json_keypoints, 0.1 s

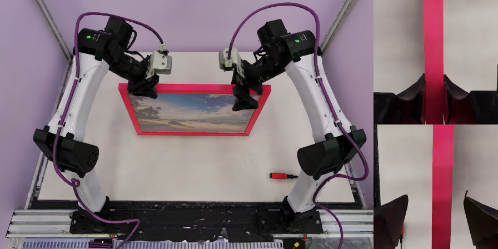R 306 -115 306, 2 70 -72, 100 0 3, 81. L 316 118 313, 4 -70 -72, -100 2 -7, 20. Camera -178 16 968, 50 1 -86, 0 -100 -1
{"right": {"points": [303.0, -198.5, 392.2, 254.9, -115.2, 304.4, 356.2, -114.9, 307.8]}, "left": {"points": [310.7, 201.7, 399.2, 295.7, 118.5, 311.7, 335.4, 117.8, 314.7]}}

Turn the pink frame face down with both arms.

{"right": {"points": [302.3, -196.7, 395.8, 259.9, -111.9, 306.7, 360.1, -114.1, 313.5]}, "left": {"points": [310.0, 201.4, 397.9, 304.6, 117.4, 311.7, 324.5, 117.1, 313.1]}}
